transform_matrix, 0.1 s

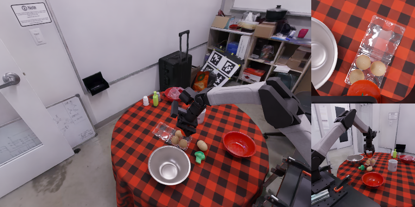R 524 20 130, 34 23 -91, 62 -78 4, 56. Camera 227 494 761, 58 -51 -63, -69 -72 -5
matrix: 0.703 0.623 0.342 0.524 0.582 -0.781 0.226 0.020 0.408 0.040 -0.912 0.130; gripper: 0.056

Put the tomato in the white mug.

matrix: 0.782 0.371 0.501 0.549 0.354 -0.926 0.133 -0.038 0.513 0.073 -0.855 0.153; gripper: 0.053
